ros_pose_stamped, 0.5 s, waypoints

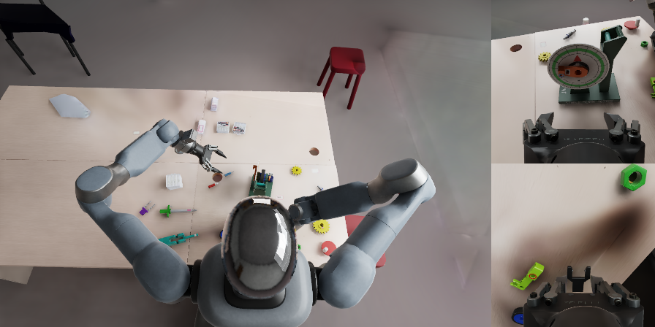R 215 -61 33, -21 45 -87, -92 -40 1, 35. L 530 125 168, -6 -71 -70, -98 17 -9, 76. Camera -116 27 1247, 52 0 -85, 2 -100 1
right_pose: {position: {x: 0.2150, y: -0.0613, z: 0.0329}, orientation: {x: -0.807, y: 0.532, z: 0.216, w: 0.135}}
right_gripper: {position: 0.0346}
left_pose: {position: {x: 0.5298, y: 0.1248, z: 0.1681}, orientation: {x: 0.580, y: -0.717, z: 0.278, w: 0.269}}
left_gripper: {position: 0.0759}

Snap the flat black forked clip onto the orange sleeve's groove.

right_pose: {position: {x: 0.2555, y: -0.0984, z: 0.0724}, orientation: {x: -0.696, y: 0.615, z: 0.327, w: 0.174}}
right_gripper: {position: 0.0000}
left_pose: {position: {x: 0.5297, y: 0.1246, z: 0.1681}, orientation: {x: 0.580, y: -0.717, z: 0.278, w: 0.270}}
